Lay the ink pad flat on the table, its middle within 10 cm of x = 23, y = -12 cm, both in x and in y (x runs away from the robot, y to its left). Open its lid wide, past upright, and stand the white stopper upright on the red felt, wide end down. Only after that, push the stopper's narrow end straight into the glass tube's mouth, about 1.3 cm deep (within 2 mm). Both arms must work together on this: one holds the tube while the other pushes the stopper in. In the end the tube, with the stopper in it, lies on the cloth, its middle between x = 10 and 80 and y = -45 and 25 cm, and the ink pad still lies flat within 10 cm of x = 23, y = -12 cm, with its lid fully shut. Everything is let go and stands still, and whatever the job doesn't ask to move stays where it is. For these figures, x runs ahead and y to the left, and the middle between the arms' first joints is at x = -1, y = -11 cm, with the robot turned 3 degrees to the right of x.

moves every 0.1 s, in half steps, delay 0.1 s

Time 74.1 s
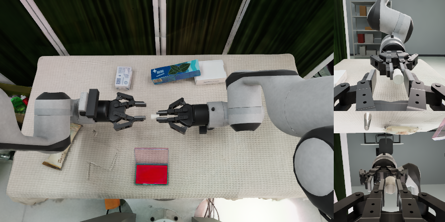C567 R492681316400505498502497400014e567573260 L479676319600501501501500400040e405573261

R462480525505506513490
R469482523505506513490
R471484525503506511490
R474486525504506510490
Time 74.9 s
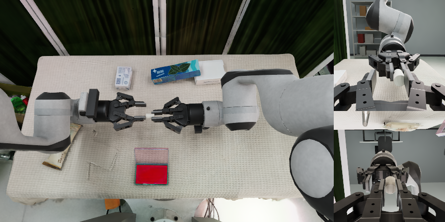C567 R489680316400504497503498400014e565574260 L479676319600501501501500400040e405573261

R481488526504508510490
R481488526504506510490
R483492520503504508490
R490496516502504507490
R499498510
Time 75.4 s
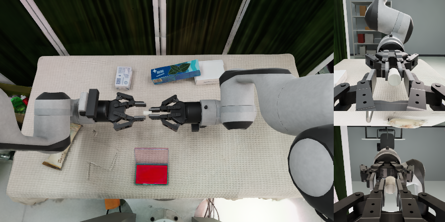C567 R486679319400501499501499400014e565574261 L479676319600501501501500400040e405573261

R504498504
R506496500
R504494498
R503494497
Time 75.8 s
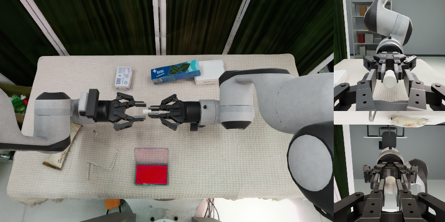C567 R486679320400500501499499400014e566576262 L479676319600501501501500400040e405573261

R501494496
R500496494
R500496494
R500498494
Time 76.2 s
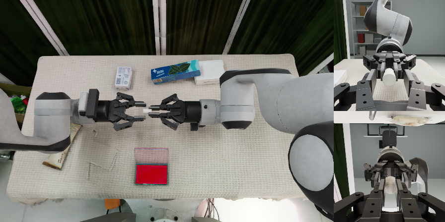C567 R486679320400499501499499400014e566576262 L479676319600501501501500400040e405573261

R501498496
R501500496
R501500496
R501500496
R501500496
R501500496
R501498496
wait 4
L500500500500500500464
L500500500500500500464
L500500500500500500465
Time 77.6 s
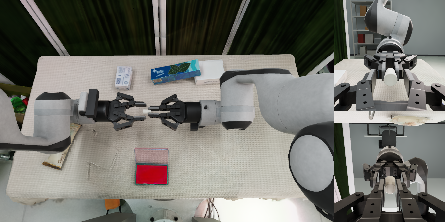C567 R486678320400499501499499400014e566575262 L479676319600501501501500400025e405573261

L500500500500500500479
L500500500500500500492
L500500500500500500491
L500500500500500500491
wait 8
R500502500500498500536
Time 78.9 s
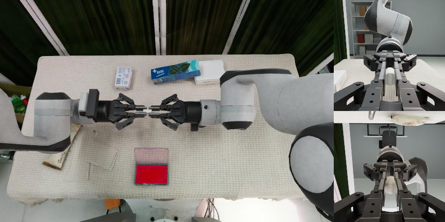C567 R486678320400499501499499400014e566575261 L480676319600500501501500400013e405573261

R500502500500498500536
R500502500500498500536
R500502500500498500525
R500502500500498500511
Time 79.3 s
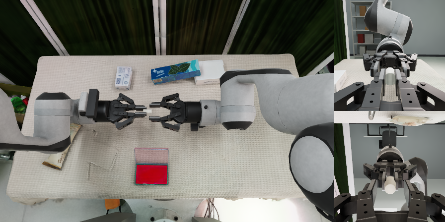C567 R486678319400499501499499400044e566575261 L480676319600500501501500400013e405573261

hold
hold
hold
hold
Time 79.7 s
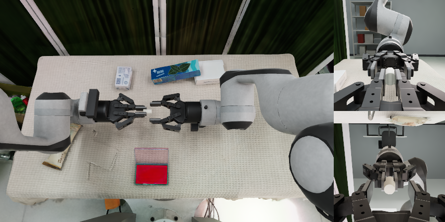C567 R486678319400500500500499400050e566575261 L480676319600500501501500400013e405573261

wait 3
R510500504 L490500502
R518500504 L482500502
R531502502498500496500 L458500504
R542502499498500490500 L436500506
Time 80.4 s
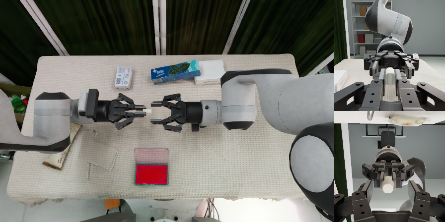C567 R488679319400500500500500400050e566575261 L478676320600501502502500400013e404573261

R538502492495498479500 L412500508
R529498487494498469500 L400498509
R518496487495500473500 L422498509
R504498476494498463500 L424498507
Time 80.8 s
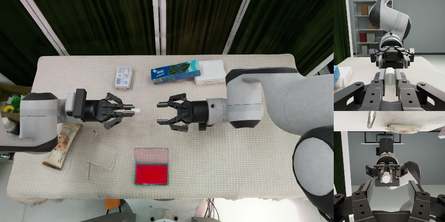C567 R493680319400507498502499400050e566573259 L468676320600502503503501400013e402573259

R495504465493498455500 L424500507
R492506468493498461500 L442502506497504497490
R491504463493498458500 L431504509497504497490
R492506462493498455500 L422506509496504496490
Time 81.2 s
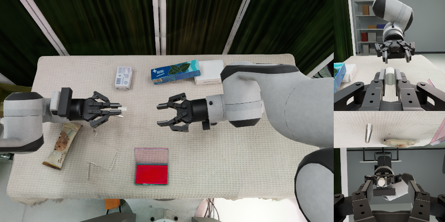C567 R492680317403524495504496400050e562567252 L457675321600502504504502400013e399574257

R498508468494500463500 L438506507496504496490
R496508466493498461500 L427508510494504494490
R496510463493498455500 L420512512494504494490
R499512469495500462500 L437514509494506494490
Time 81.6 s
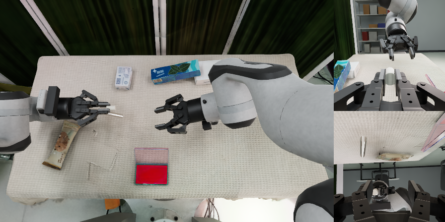C567 R491680313409542492505493400050e557562244 L447674322600503504504503400013e397574256

R494508466493500458500 L427514510494504494490
R495510462492498454500 L420516512496506493490
R499510469495500462500 L438514510496506493490
R498508468495500459500 L428516512496504493490
